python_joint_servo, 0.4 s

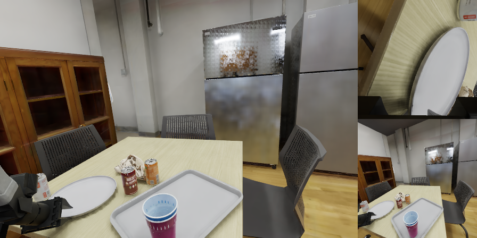R joints 33 113 38 31 7 -84, 378 172 28, 66 29 -70, 63 29 72, 32. Camera -31 -349 452, 94 24 -23, 23 -97 -8
arm.servo_j([0.580, 1.969, 0.661, 0.533, 0.116, -1.463])
arm.gripper.move(0.032)

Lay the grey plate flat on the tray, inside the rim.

arm.servo_j([0.577, 2.011, 0.661, 0.579, 0.113, -1.459])
